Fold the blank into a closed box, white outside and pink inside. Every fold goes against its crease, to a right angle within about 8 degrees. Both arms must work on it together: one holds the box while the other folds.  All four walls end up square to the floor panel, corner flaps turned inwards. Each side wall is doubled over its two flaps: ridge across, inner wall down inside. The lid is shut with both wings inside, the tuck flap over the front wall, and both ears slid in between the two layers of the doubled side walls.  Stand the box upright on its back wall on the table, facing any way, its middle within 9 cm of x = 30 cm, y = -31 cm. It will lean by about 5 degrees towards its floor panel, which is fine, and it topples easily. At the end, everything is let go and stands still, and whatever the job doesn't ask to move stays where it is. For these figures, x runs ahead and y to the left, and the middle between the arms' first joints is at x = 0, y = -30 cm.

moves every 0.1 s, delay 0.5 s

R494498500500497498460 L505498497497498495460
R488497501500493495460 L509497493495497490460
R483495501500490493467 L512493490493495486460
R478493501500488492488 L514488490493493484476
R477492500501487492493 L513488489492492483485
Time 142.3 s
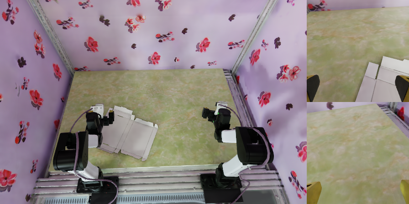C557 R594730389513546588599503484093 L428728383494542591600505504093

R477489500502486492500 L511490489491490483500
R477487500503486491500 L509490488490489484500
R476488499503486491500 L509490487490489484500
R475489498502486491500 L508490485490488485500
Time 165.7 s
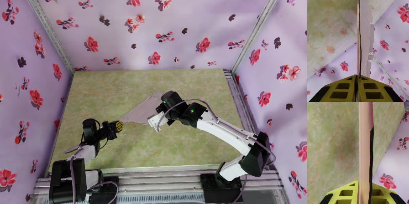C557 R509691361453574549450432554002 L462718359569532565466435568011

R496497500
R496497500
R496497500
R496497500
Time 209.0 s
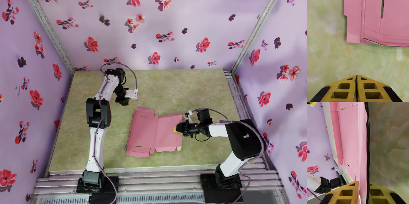C557 R531734355412547509547588494002 L464735397527595487492489401000

L525521486492501499500
L523521486492500499500
L519521487492499499500
L516521487492499499500
L516520487493499499500
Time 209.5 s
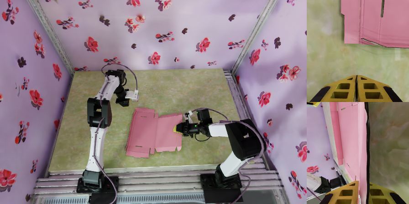C557 R531734355412547509547588494002 L465737396526595485491487401000

L515519487493499499500
L514517486493499499500
L512514487494499499500
L511512486495499499500
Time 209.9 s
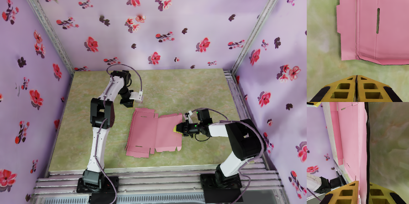C557 R531734355412547509547588494002 L471737394527595484490486401000

L510510488496499499500
L510505488497499499500
L509500489
L508499489
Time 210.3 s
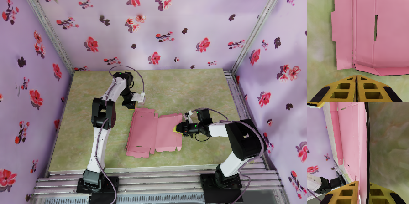C557 R531734355412547509547588494002 L474740392527595482490484402000

L508499491
L507500494
L506501494
L506500494
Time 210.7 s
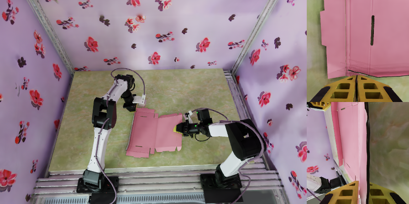C557 R531734355412547509547588494002 L474742390526594480491482402000

L506500494
L506500494
L505500494
L504501495
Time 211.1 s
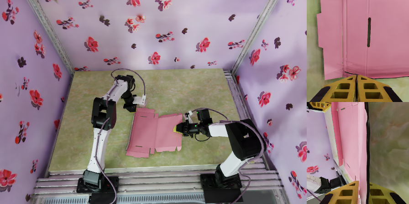C557 R531734355412547509547588494002 L475742389526594480491482402000

L503501496
L501502498
L500502498
L500502498
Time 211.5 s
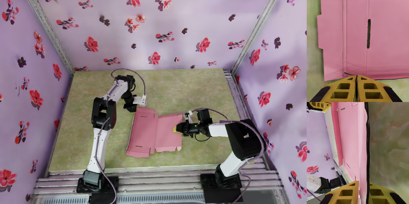C557 R531734355412547509547588494002 L476742389527594480491482402000

L500502498
L500502498
L500502498
L500502498
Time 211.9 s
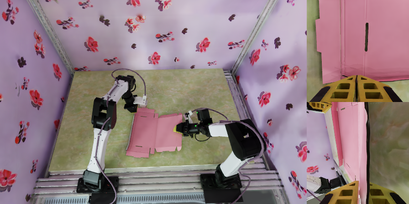C557 R531734355412547509547588494002 L476741388528594479491481402000

L500502498
L500502499
L500501499
L500502499
L500502499
L500501499
L500501499
hold
L498501500
L497502501
L496502502
L495502503
L496502502
L497493502
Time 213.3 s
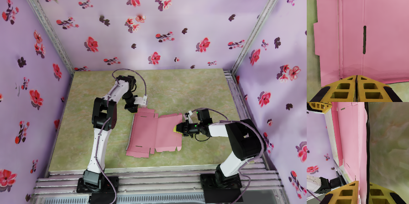C557 R531734355412547509547588494002 L477741387528594478490480402000

L498484501
L498483502501493502526
L499485505503485504526
L499488505503478506518
L499487507505475507500
L499485513508473508500
L500485516510473508500
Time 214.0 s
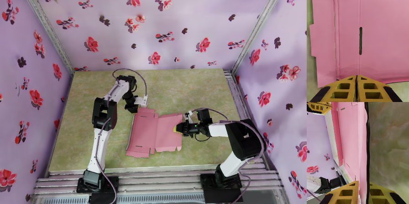C557 R531734355412547509547588494002 L477740387528593477491479403008

L502485517511473508500
L502485517511473508500
L501484518512473509500
L501484519512473509500
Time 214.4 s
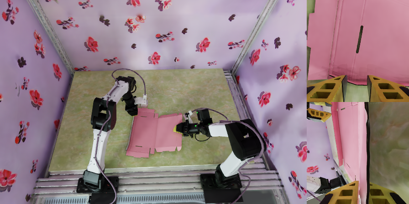C557 R531734355412547509547588494002 L476740384527594478514474405025

L500484519512472509500
L500484519512472509500
L499484519512472509500
L499483519512472509500
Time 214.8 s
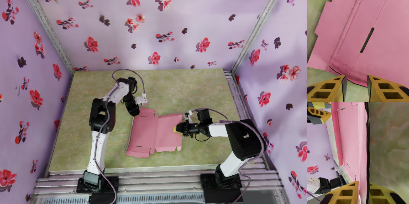C557 R531734355412547509547588494002 L477740384523596485539477411025

L499483519512472508500
L499482518512472508500
L499482518512472509500
L499481518513472509500
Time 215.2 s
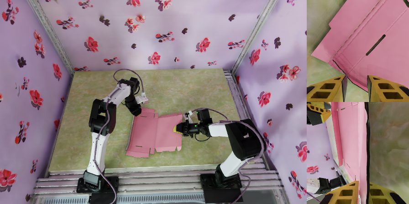C557 R531734355412547509547588494002 L477740385516598491562483424025

L499481518512479507500
L499481518512486504500
L498480519512492502500
L499480518512496502500
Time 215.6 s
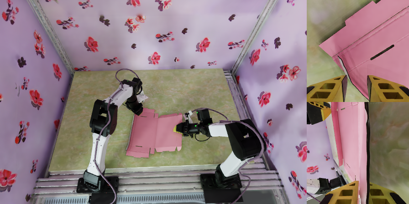C557 R531734355412547509547588494002 L478740385510599495581489442025

L499481518512498501500
L499481518511498501500
L501482516510499500500
L501486513508500500500
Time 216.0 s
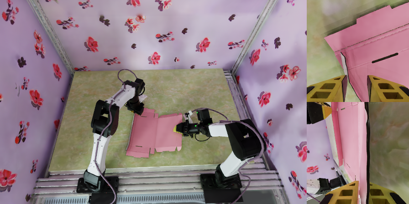C557 R531734355412547509547588494002 L478740385505600496589494455025

L502492509505500500500
L502496506503500500500
L502499503
L502500501
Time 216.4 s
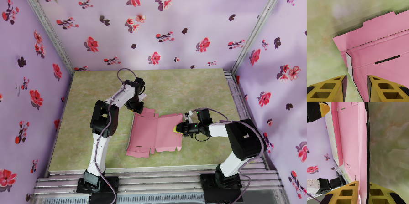C557 R531734355412547509547588494002 L477737387503600502590498457025

hold
hold
hold
hold
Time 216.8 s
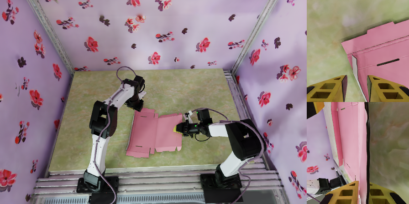C557 R531734355412547509547588494002 L477735390503600506590500457025

hold
L499508500499498500500
L498514501499496500500
L496521502499495500500
L495528501499494500500
L493528498497495501489
L492525495496496501489
L493520495496498502493
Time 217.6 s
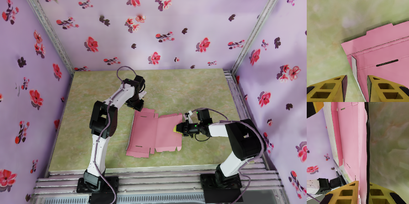C557 R531734355412547509547588494002 L477735390503600507591500458025

L493520493495498502500
L492520492495501502492
L490520492495504503492
L491518493495506502500
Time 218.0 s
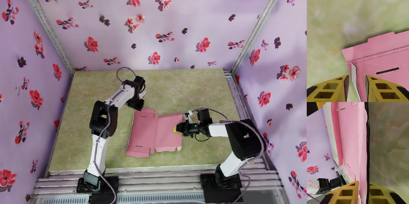C557 R531734355412547509547588494002 L478737392504599510592500462015

L492513496496508502500
L492511498497509502500
L492511498497510501500
L494511497497516501500
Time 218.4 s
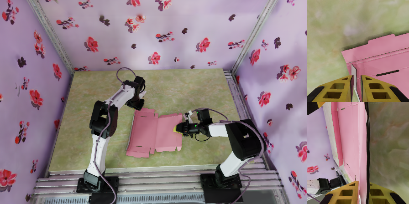C557 R531734355412547509547588494002 L478738391504599510592500462004

L496511495497522502500
L497511494497526502500
L499511494497529502500
L499510493497530501500
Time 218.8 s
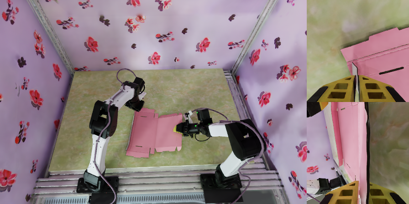C557 R531734355412547509547588494002 L477739391504600509590501456004

L500510493497531501500
L501510492496530501500
L501509492496530500500
L502509491496530500500
